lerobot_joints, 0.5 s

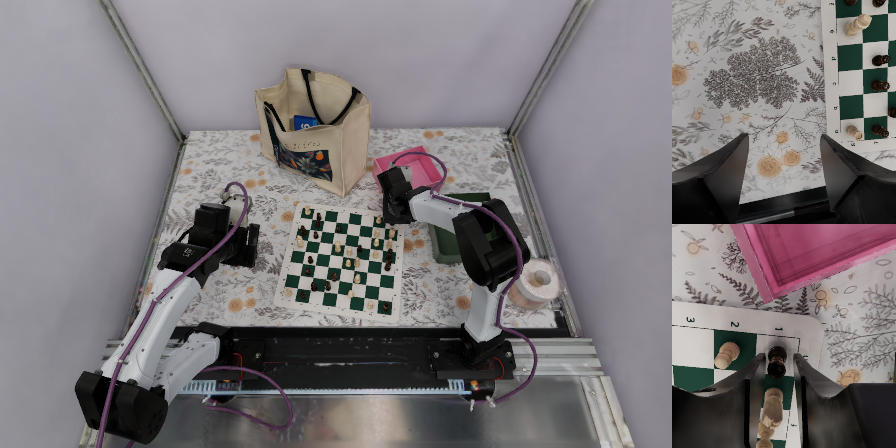R joints 27 109 67 -18 16 25, 389 -144 32, 55 -3 -84, -4 -100 1, 24. L joints -14 51 45 -45 0 0, 224 253 156, 62 -14 -77, -23 -97 0, 58. Camera -175 6 964, 50 2 -86, 0 -100 -2
{"right_j1.pos": 26.7, "right_j2.pos": 109.3, "right_j3.pos": 66.9, "right_j4.pos": -18.1, "right_j5.pos": 15.7, "right_j6.pos": 24.8, "right_grip.pos": 28, "left_j1.pos": -13.7, "left_j2.pos": 51.4, "left_j3.pos": 45.3, "left_j4.pos": -45.2, "left_j5.pos": -0.4, "left_j6.pos": -0.4, "left_grip.pos": 67}

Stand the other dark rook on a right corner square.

{"right_j1.pos": 22.9, "right_j2.pos": 88.9, "right_j3.pos": 69.6, "right_j4.pos": -37.2, "right_j5.pos": 10.6, "right_j6.pos": 15.8, "right_grip.pos": 36, "left_j1.pos": -13.7, "left_j2.pos": 51.4, "left_j3.pos": 45.3, "left_j4.pos": -45.2, "left_j5.pos": -0.4, "left_j6.pos": -0.4, "left_grip.pos": 69}
